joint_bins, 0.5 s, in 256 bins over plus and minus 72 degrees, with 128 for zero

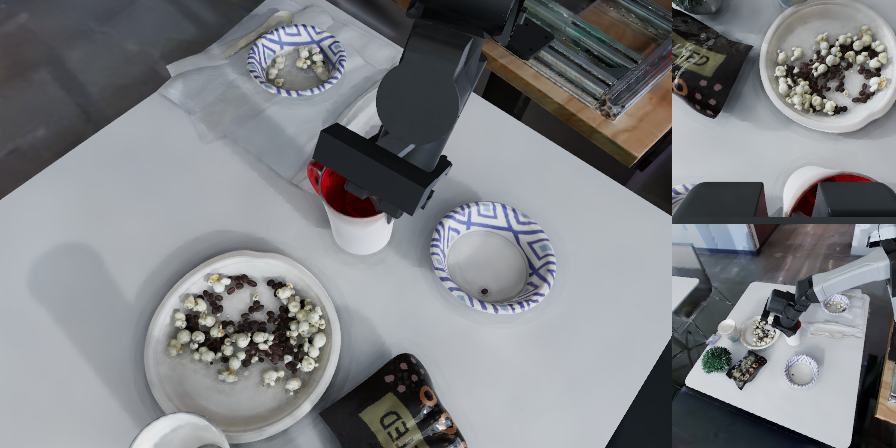R joints 24 115 96 -41 5 8, 429 177 113, 48 11 -87, 24 -97 1, 6. Camera 648 329 578, -31 -34 -88, -74 67 0

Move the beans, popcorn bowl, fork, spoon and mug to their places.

128 128 128 128 128 128 0
